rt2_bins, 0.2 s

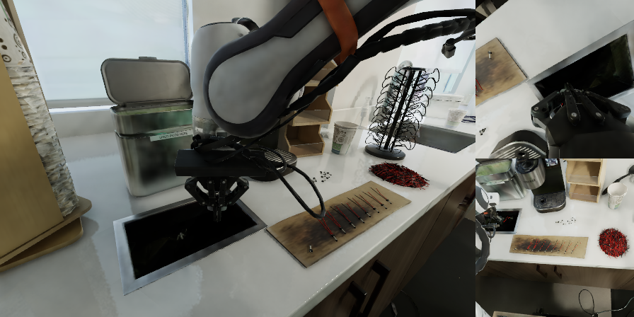R 576 309 32, 0 0 -100, 51 86 0, 5. Camera 262 484 331, 74 -53 -42, -56 -83 4

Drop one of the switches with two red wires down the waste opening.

0 128 128 128 128 128 128 255
